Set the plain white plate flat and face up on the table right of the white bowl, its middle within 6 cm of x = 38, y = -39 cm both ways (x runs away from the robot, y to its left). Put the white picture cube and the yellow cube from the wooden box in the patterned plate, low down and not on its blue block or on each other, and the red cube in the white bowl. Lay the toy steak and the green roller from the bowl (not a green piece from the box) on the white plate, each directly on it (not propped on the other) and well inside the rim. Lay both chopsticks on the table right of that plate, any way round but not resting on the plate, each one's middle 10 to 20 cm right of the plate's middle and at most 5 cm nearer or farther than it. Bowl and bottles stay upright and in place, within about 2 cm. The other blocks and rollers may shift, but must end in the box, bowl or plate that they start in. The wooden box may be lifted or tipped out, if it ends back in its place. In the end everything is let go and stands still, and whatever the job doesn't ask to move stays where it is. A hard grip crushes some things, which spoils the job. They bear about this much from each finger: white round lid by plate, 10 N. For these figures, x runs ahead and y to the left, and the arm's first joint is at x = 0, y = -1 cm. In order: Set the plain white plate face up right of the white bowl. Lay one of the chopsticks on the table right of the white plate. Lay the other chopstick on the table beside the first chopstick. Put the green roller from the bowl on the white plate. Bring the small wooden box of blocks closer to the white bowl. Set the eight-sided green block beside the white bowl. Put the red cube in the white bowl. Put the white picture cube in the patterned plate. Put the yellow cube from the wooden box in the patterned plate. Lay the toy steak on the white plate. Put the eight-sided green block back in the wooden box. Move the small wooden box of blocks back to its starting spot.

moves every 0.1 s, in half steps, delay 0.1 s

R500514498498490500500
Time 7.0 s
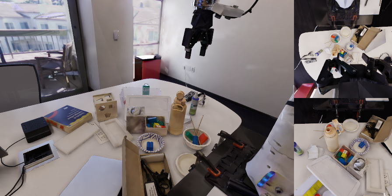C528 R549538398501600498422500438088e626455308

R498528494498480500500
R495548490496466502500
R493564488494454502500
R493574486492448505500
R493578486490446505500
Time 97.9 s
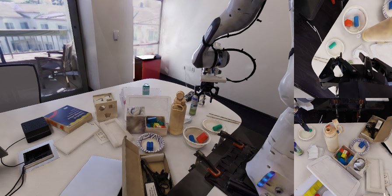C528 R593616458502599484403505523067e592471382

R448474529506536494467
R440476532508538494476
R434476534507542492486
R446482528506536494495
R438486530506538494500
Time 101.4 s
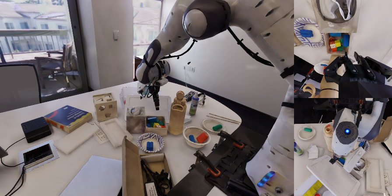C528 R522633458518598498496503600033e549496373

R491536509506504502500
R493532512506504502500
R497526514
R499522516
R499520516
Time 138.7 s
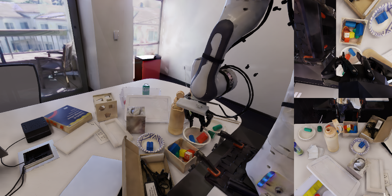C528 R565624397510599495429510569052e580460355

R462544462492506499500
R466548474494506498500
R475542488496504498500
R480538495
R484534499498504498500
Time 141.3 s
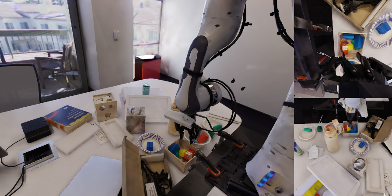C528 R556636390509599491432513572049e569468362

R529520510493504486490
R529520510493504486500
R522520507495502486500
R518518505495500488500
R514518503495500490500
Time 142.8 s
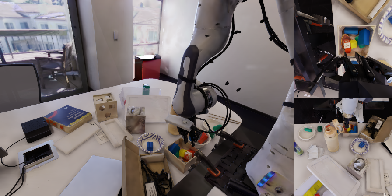C528 R562643393518597485436523573039e563474366

R504496500
R502498498
hold
hold
hold
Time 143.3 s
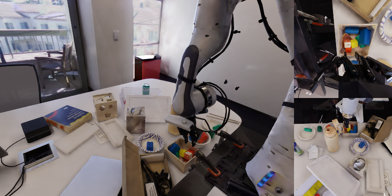C528 R562643392519597485436524573039e562475365

hold
R502518500
R504536502
R504538502
R504546502
R502548500
R500546498
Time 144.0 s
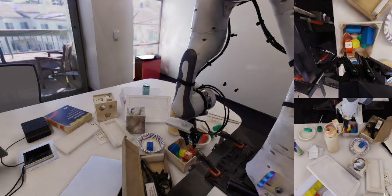C528 R564647392521596485437526573039e561478367

R498536500
R496532500
R494530500502500506500
R494528500502500506500
R496528498
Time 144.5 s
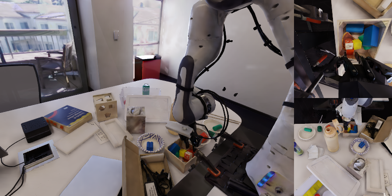C528 R564652392522596485437526573039e559482370

R494522500
R494516500
R492512503500502506500
R492510501500502506500
R496510496502502506500
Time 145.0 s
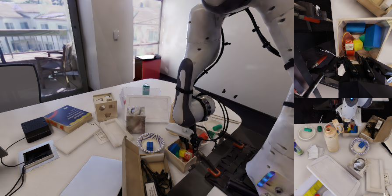C528 R565653392521597485437525573039e558484371

R499508492
R501508492
R503506492
R502502494
R502502496
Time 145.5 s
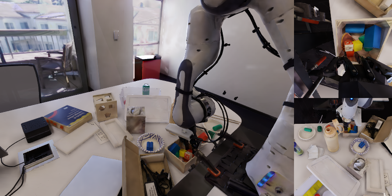C528 R564654391521597485437525574039e558484372

R502500496
R502500496
R504500496
R504500496
hold
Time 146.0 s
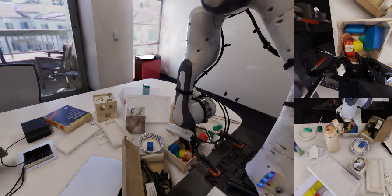C528 R564654391519597486437523574039e558484373

hold
hold
hold
R500500500500500500462
R500500500500500500462
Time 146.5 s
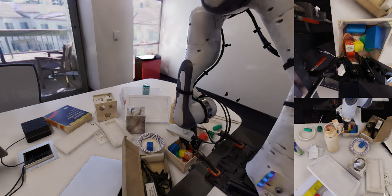C528 R565655390519597486437523574036e558484373

R500500500500500500465
R500500500500500500472
R500500500500500500472
R500500500500500500472
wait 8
R498486498
R498472496
R494456498
R488442501
R488424501
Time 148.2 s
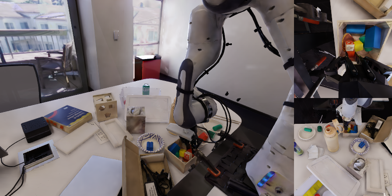C528 R564652391518597486436522574028e560481371

R490410499
R494392494
R497378492
R516374503508498503490
R533374514519496509490
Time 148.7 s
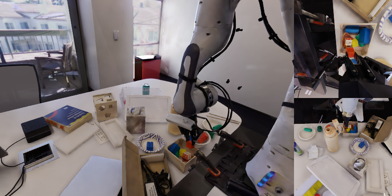C528 R563637394518598489435521573028e566471361

R552410527521496511490
R556446536521496513490
R557476544521496513490
R553508545516496507490
R547528539512496503490
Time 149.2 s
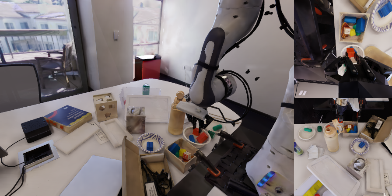C528 R572627402511599503432506573028e575463357

R536540532508496501490
R528544524506494500490
R517538517504494500490
R509534517
R505528518
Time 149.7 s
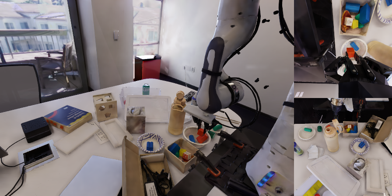C528 R579633405510599507431502572028e575467366

R503526518502496500490
R503524518
R503524516
R503524516502498500490
R503524516
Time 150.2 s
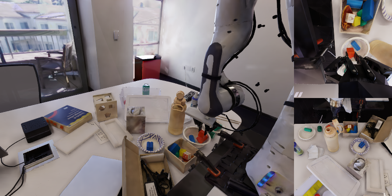C528 R581636407510599509431501572028e574470370

R499518514
R497514512
R493510510
R493508510
R493506508
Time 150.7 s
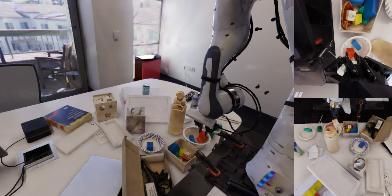C528 R582637407511599509431501572028e573472372

R493506508
R495506508
R496504506
R498504502
hold
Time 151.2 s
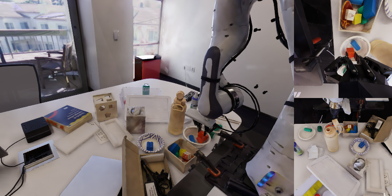C528 R581638409510599509430501571028e573473373

hold
hold
hold
hold
hold
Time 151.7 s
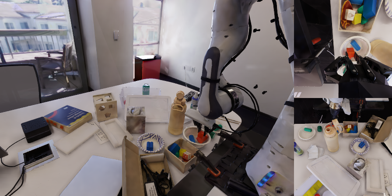C528 R581638409510599509430501572028e572473374

hold
R496516504
R495532508
R497534508
R501542508
R502542506
